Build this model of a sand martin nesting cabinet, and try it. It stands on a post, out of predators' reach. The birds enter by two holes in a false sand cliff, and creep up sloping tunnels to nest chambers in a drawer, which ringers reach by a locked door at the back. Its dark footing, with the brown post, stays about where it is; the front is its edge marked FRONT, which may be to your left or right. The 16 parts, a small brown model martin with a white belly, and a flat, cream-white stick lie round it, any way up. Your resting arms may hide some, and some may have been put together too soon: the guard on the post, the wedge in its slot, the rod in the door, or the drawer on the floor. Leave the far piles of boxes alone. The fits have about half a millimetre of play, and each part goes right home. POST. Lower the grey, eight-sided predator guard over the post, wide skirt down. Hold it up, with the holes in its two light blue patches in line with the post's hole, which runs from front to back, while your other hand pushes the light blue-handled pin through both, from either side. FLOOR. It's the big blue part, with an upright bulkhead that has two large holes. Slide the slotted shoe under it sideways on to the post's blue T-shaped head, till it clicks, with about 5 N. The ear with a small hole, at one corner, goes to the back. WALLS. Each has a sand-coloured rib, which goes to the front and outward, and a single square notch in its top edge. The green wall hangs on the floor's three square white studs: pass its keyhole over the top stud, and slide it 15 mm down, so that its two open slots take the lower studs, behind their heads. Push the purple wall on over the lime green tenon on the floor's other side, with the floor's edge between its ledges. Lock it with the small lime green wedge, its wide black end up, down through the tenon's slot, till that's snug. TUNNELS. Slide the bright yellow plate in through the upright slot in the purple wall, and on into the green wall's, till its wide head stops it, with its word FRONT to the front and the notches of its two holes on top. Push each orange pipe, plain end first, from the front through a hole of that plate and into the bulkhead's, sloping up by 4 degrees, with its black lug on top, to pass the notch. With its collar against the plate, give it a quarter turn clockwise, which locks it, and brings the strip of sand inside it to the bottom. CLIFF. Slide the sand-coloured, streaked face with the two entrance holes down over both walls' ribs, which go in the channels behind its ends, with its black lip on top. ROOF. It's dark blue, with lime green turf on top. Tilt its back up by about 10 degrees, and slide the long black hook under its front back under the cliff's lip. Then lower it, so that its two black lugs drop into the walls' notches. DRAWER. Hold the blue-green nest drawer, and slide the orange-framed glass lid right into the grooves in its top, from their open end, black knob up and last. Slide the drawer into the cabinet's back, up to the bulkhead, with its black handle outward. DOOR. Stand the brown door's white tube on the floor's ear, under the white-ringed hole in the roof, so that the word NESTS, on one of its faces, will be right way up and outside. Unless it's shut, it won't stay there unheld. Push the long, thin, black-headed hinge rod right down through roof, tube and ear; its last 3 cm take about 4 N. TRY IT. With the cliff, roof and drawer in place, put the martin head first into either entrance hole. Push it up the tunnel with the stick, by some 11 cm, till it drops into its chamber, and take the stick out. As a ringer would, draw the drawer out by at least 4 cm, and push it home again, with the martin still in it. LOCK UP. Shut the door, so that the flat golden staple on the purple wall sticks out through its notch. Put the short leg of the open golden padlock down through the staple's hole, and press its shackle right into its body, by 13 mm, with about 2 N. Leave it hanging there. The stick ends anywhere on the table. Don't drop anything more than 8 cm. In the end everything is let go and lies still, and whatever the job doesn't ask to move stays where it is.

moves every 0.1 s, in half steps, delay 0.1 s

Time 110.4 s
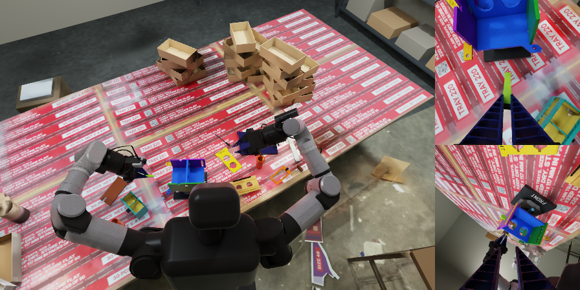C557 R512746404420559505531548418024e593726347 L412765384558581506498509400012e375695316

R502510500509494509500 L530462502494492500490
R490508501507492511500 L532464500496492502490
R476506500513486513500 L540454497494484504490
R474510500513486513500 L550444498494484504490
R482504499507492509500 L532466498496490502490e520472495
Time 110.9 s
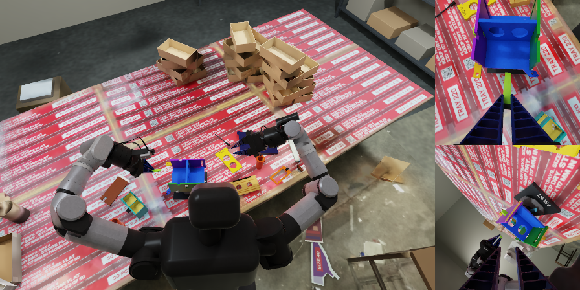C557 R510748404413550502533561428024e593732348 L422753384556582508511502401012e378690314

R478502498507492509500 L535468492500490502490e515474483
R468500498513488513500 L541462487500482504490
R462500497513486513500 L553452486500482504490
R476500500509492509500 L535470490500490504490
R474496496509492509500 L535472486504488502490
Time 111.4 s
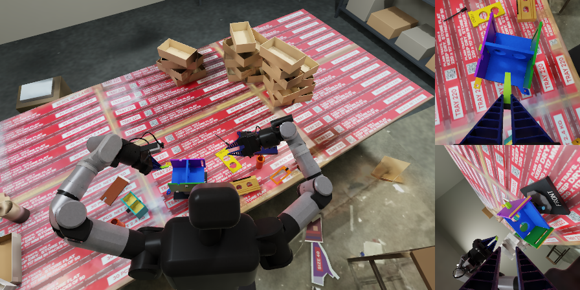C557 R503748404409542498534571438024e589737351 L432743382553584514524500403012e382683309

R464496493513488511500 L545464483504480502490
R457494491515484511500 L554456478506482504490
R472496496510490507500 L535472486504488504490
R462490493513488511500 L512490495
R445486486521480516500
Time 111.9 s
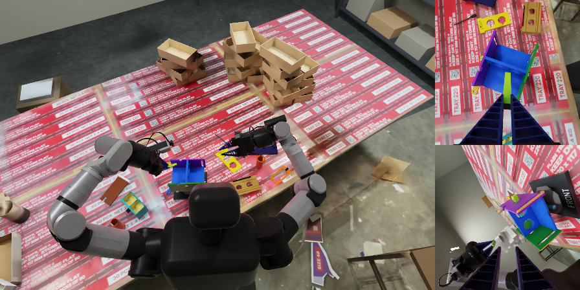C557 R495747402406534493533580451024e584741354 L442735379549584523537504407012e385679303

R433482479525476518500
R435480479525478518500
R436478475525478518500
R438476472525478518500
R463486483513486509500
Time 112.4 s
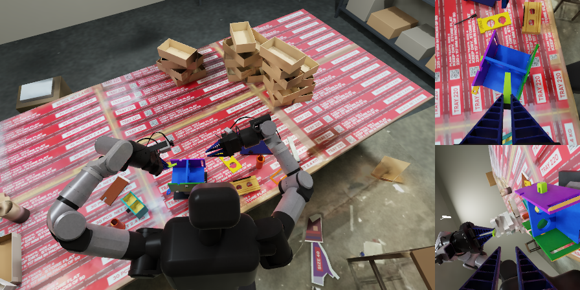C557 R479741397405522480526594478024e574745360 L442735379549584523538504407012e385679303

R463488481513486509500
R448482472521482516500
R460486477513486511500
R465488480513488509500
R460486475515488511500
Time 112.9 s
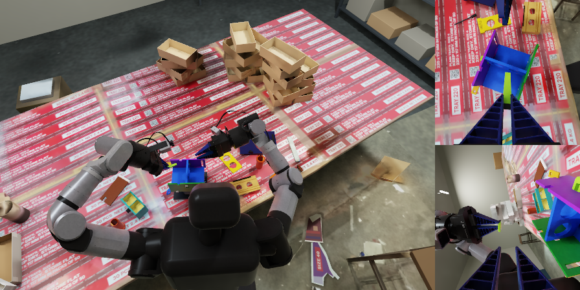C557 R468737391406515469517598496024e564747365 L442735378549584523538504407012e385679303

R458486471513486511500
R475492484510492507500e472510506
R479498490504496504500
R477498490502498504500
R477502490
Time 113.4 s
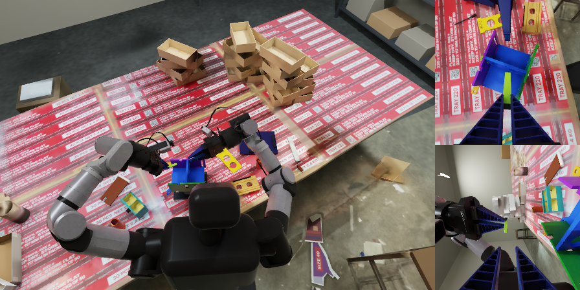C557 R461735386408512463511599505024e558748366 L442735378549584523538504407012e385679303

R481502489502498500500
R485502491
R484502493502498500500
R486502493
R488502495
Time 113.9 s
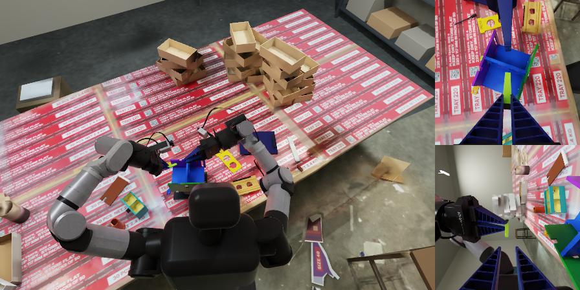C557 R457735384408512462510599506024e555749366 L442735378549584523538504407012e385679303

R488500495502498502500
R486500493
R492502495
R496502498
R496502500
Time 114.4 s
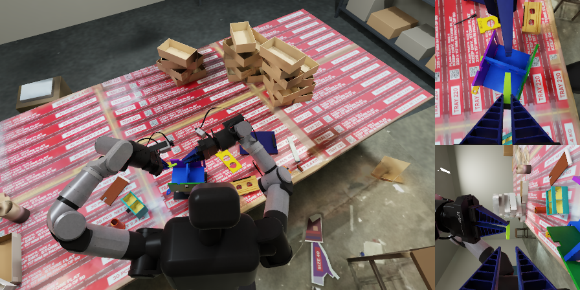C557 R455734384408511462509599507024e554749367 L442735378549584523538504407012e385679303

R496504500
R496504500
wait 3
R486500495504498500500
R477500490506496500500
R479498490506496500500
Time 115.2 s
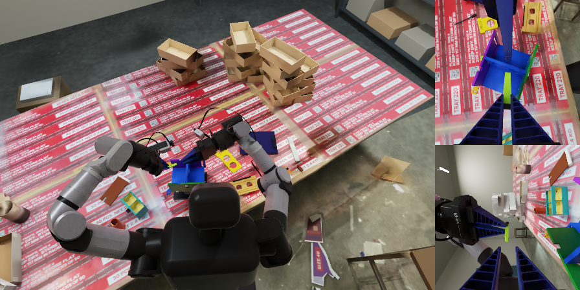C557 R453735383409512461509599509024e553749367 L442735378549584523538504407012e385679303

R482500495
R484502495
R486502495
R492500495
R494500496
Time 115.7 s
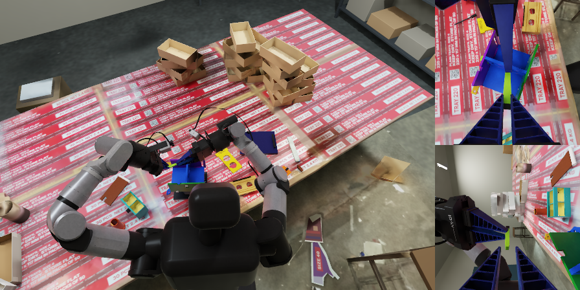C557 R449735381409512460509599511024e550749367 L442735378549584523538504407012e385679303

R492500495
R490500495
R488500493
R492500495
R496500496500500500476
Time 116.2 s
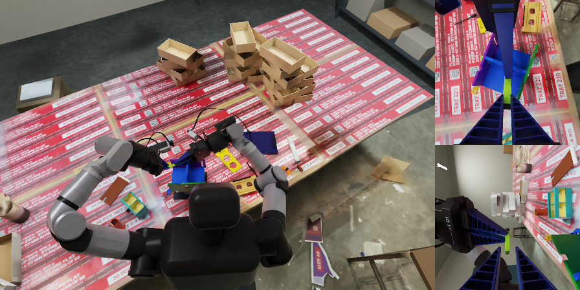C557 R447735380409512460509599511024e549749367 L442735378549584523538504407012e385679303

R500498500500500500476
R500500500500500500489
R502500500500500500494
R502500500500500500495
R500500500500500500495
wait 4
L500500500500500500520
L500500500500500500520
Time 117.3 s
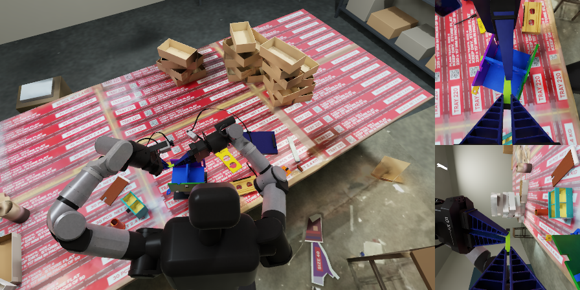C557 R446735380409512460509599511006e549749367 L442735379549584523538504407014e385679303

L500500500500500500515
hold
hold
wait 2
L490484495
L483470491
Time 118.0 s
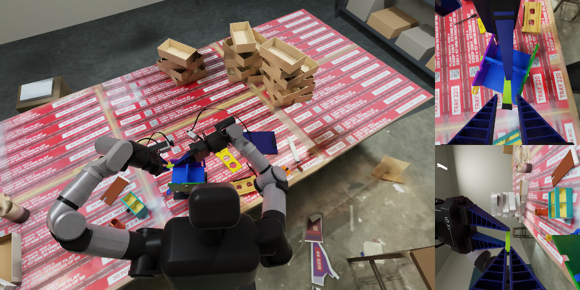C557 R446735380409512460509599511006e549749367 L442735378548585523537503407030e385679303

L476450498506502498495
L472438504512504499495
L479454507510502499500
L492464526520504497500
L497462544532510498500
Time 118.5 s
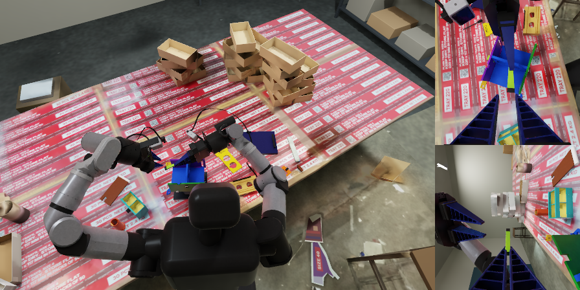C557 R446735380409512460509599511006e549749367 L437724378549582527535510407026e383680300

L498454550538512499500e493506491
L498454550538512499500e493506491
L494458552536512501500
L494458552536512501500
L492458554536512499500
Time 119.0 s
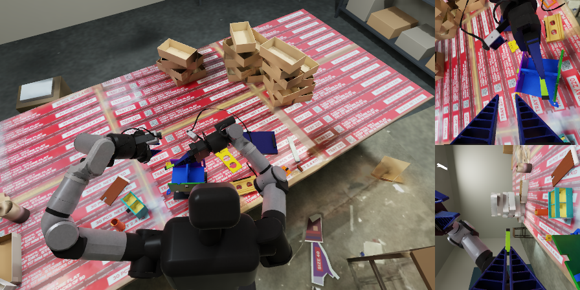C557 R446735380409512460509599511006e549749367 L436713391554570547525540412026e380683300

L490460555534514498500
L482464559532518500500
L480466561532520500500
L473474564530520498500
L471478564530520498500
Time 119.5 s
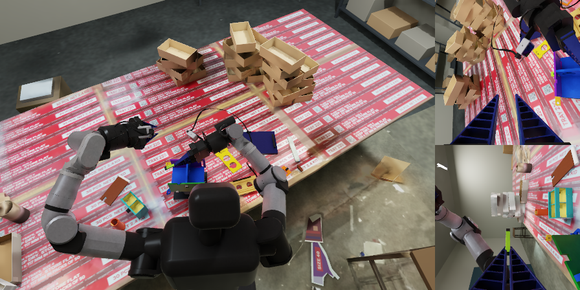C557 R446735380409512460509599511006e549749367 L433703405563553556510567426026e378687305

L464490560526522498500
L462502553522526498500
L453526539518528495500
L450542527517528493500
L451554509515528489500
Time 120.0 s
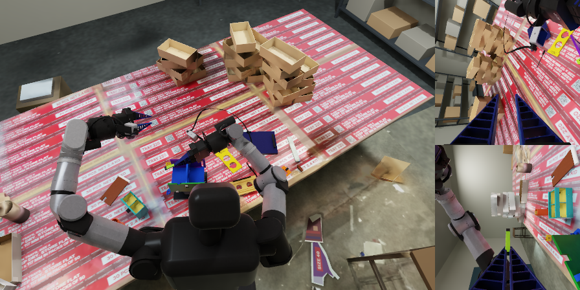C557 R446735380409512460509599511006e549749367 L425704417579538548495582443026e379690317

L456560497515528489500
L467560478517522489500
L483558461519516489500
L495546456517512489500
L505542452517512491500
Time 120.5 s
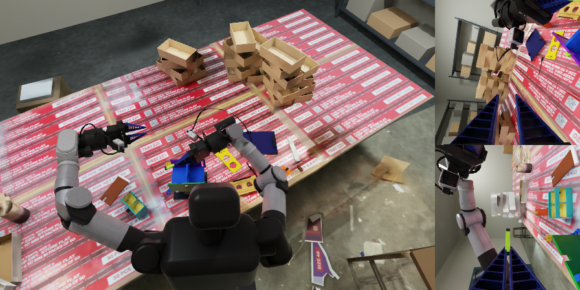C557 R446735380409512460509599511006e549749367 L417717412591523535492591460026e375700323

L510542447519512489500
L508542448517510489500
L514538447519508491500
L520532441523508492500
L522530441521508491500
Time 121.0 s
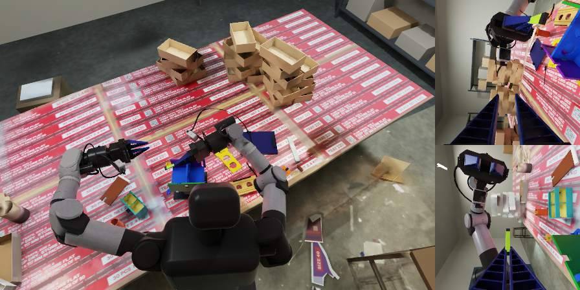C557 R446735380409512460509599511006e549749367 L420727398595510529497598479026e369706314

L526528442521508491500
L526526442521506489500
L524522446519504491500
L514514467510502495500
L512510475508502497500
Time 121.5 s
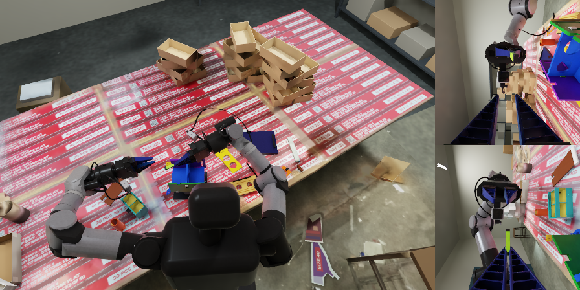C557 R446735380409512460509599511006e549749367 L426733384597497524503600498026e366709305

L512512473510504497500
L512512473508504495500
L510508477508502497500
L509508481506500498500
L507508486504500498500
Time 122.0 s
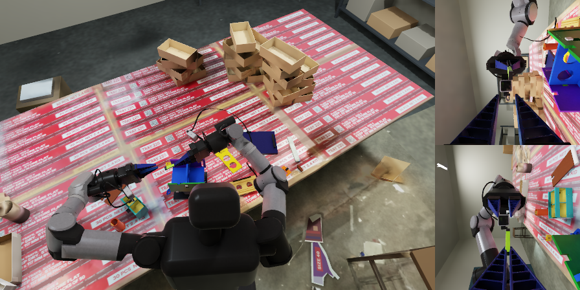C557 R446735380409512460509599511006e549749367 L429735378597492522506600507026e365710303

L505506488504502498500
L503504490
L505504490502500498500
L505504490504500498500
L503506490
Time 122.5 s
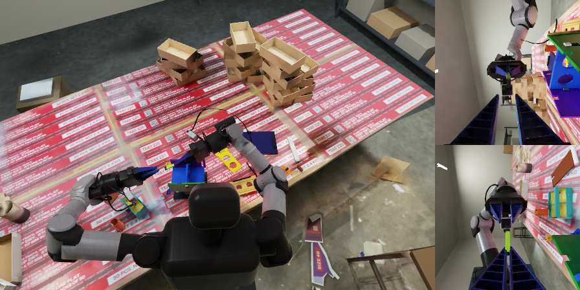C557 R446735380409512460509599511006e549749367 L431736375597490521508599511026e365710302

L500504494
hold
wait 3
L514502501504504498500
L526500504506508498500
L524500504504508500500
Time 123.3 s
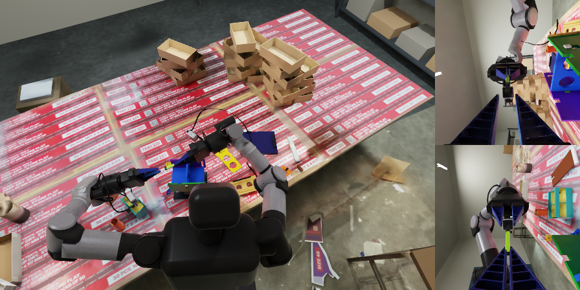C557 R446735380409512460509599511006e549749367 L433737375598489518509599513026e365710304

L516500505
L514498505
L516498503
L510496501
L508496501
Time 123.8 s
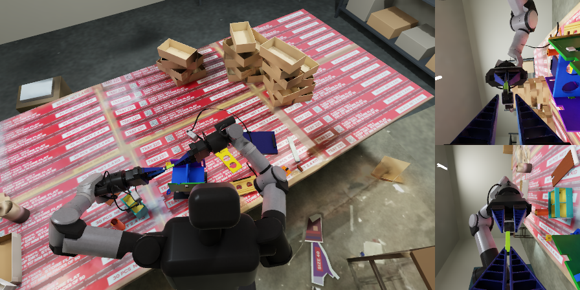C557 R446735380409512460509599511006e549749367 L437737375598489516509599514026e366709307

L510496503
L512496503
L512496503
L510496503
L506496502500502498474
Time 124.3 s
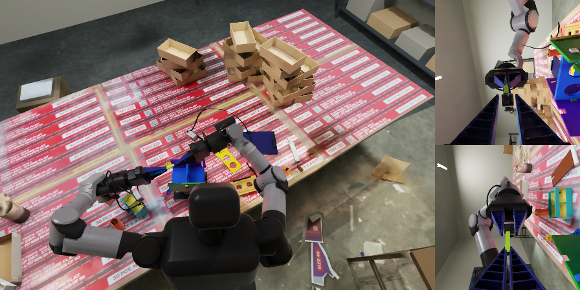C557 R446735380409512460509599511006e549749367 L439737376598489516509599514026e366709308

L502498500500502498474
L498500502500500500487
L498500502500498500494
L498500502500498500494
L498500502500500500494
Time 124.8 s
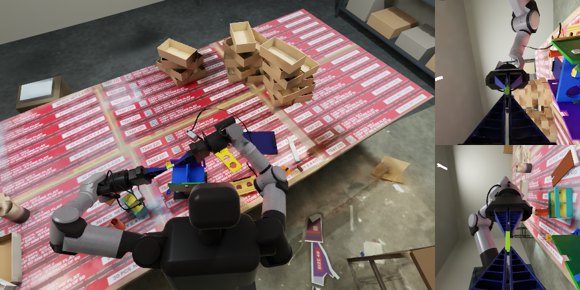C557 R446735380409512460509599511006e549749367 L440736376598488515510599514006e366709308

hold
hold
hold
hold
R502500500500500500521
R502500500500500500521
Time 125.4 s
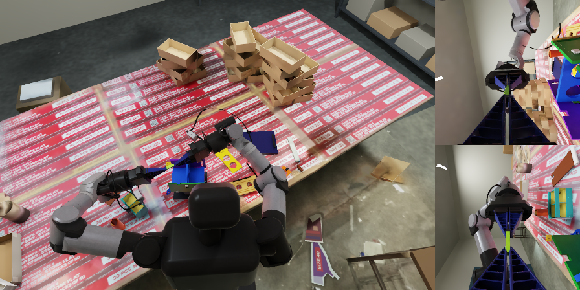C557 R446735380409512460509599511009e549749367 L440736376598488515510599514006e366709309

R502500500500500500514
hold
hold
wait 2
R516498507
R533496514
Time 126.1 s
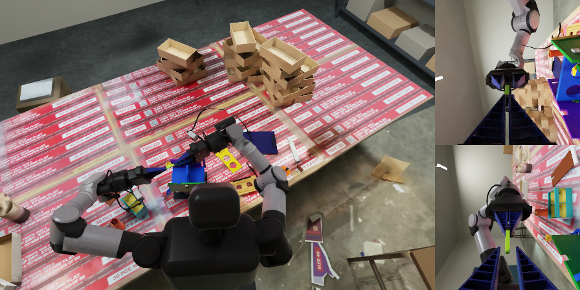C557 R447735380409512460509599511026e549748368 L439736376598488515510599514006e366709309

R540482533502502494540 L493500518493490491494
R539470545505502488540 L486500535483480481494
R506458551507504482540 L488506535481478481494
R476458552510506477537 L490506531483480483494
R469466538510506479525 L492502524487486485494
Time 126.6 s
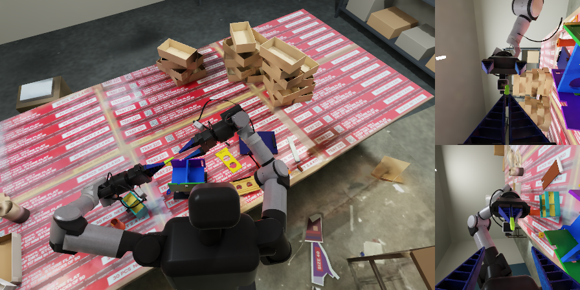C557 R453729390410523462519597514078e548737370 L437736383593479530520598506006e366710309

R477498540512508475510 L490504527485486483494
R480528551512510469500 L487504537481480481494
R483542549514510469500 L485506537479478479494
R489552547516512469500 L486504535481480479494
R494538530509508481500 L494504522487488487494
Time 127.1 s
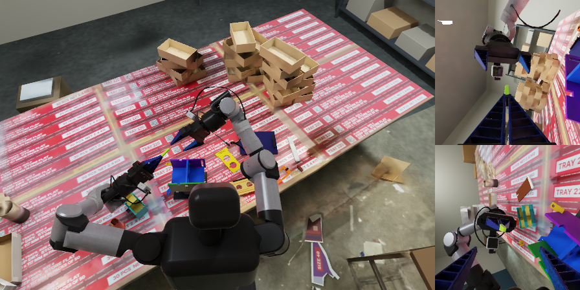C557 R449733402417549474544587523096e533718370 L432736392581469550537593497006e366710311

R498538524509508483500 L495504520487488489494
R504558534514510477500 L486502529485484483494
R502548526511508481500 L488502523487488485494
R508548523511508483500 L490504521487490487494e498506496
R516558527516510479500 L484504527483486485494
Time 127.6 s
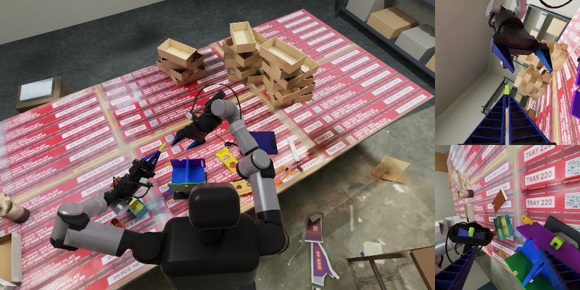C557 R449745409426565486560575527096e529716369 L429737399570467564550586491006e366711312

R520558525513510481500 L486502525485488485494
R523554522513508483500 L486502525485490485494
R532558528515508481500 L482504529483488485494
R530554526515508481500 L484502527485490487494
R534550524517506483500 L482500527485490487494
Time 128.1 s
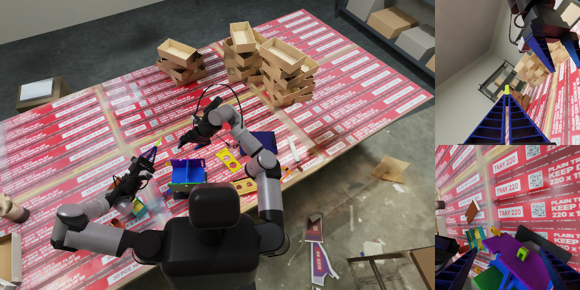C557 R456759416437578501575560530096e537720370 L424738407556469576562577486006e366711311

R542550527519502481500 L478502529485490485494
R546552527517502481500 L478502529485490485494
R544546527517500483500 L478504533483490487494
R550546528517498483500 L476502532483492485494
R550546528517498481500 L474502532485492485494
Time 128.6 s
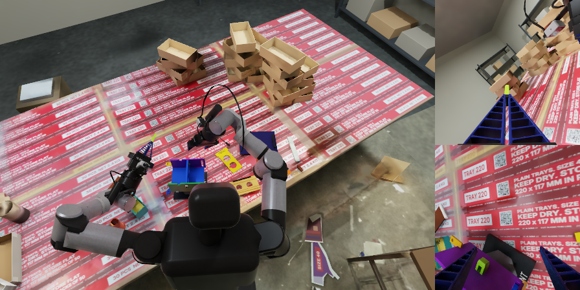C557 R468773424452586517584540537096e545723371 L417740416543475587575563481006e366711311

R529528516511500489500 L483500519490494493494
R529526516511496491500 L484500521490494493494
R544534525517494487500 L474502530485492487494
R556544528519496483500 L469504536483492487494
R531526514511496489500 L480498523490494493494
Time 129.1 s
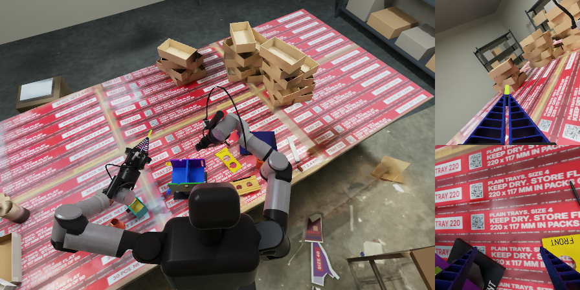C557 R478781429461588526587525543096e550725370 L410742423536483592581554479006e366710311

R531524512511494491500 L478498527490494493494
R547530521515490487500 L467504540483492489494
R557540522517488485500 L463504546483492489494
R555536520517486487500 L472498550480492493494
R557536518517486487500 L480498559476492496494
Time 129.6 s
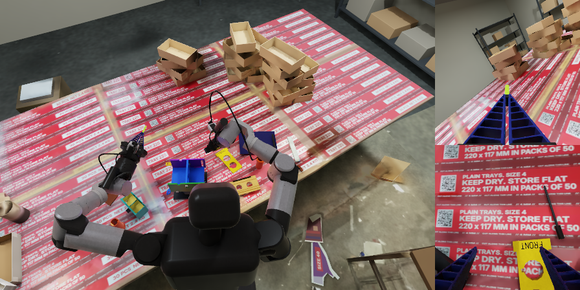C557 R490788434469588535585509552096e558728369 L402744432527494596588543477006e367708313

R555534520517486487500e539526487 L490490557480494499494
R530522508509492493500e521522493 L504488558478494500494
R506506500 L520484564472494502494
L523482548480498503494
L538482531482496505494e563426543
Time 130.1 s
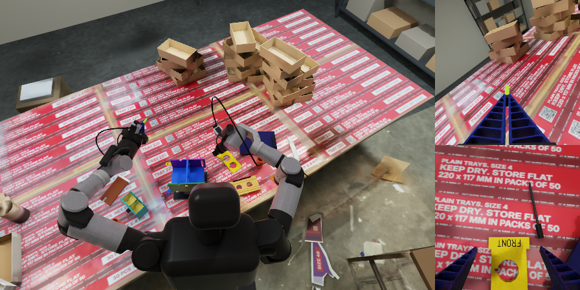C557 R498794437472587541581499559096e564732367 L402743448521517596590536474006e374701321

L552494526474494506494e599398549
L551480522479498509494
L546490503479494507494
L557504488472490504494
L551500490479496507494
